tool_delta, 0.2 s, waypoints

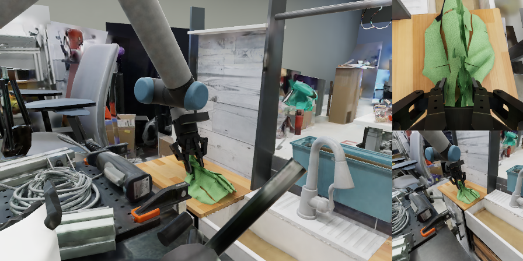R -5 349 806, 22 91 -36, -84 -1 -55, 33. Camera 505, 0 28 96, 100 0 0

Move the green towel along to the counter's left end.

R507499483501500500467
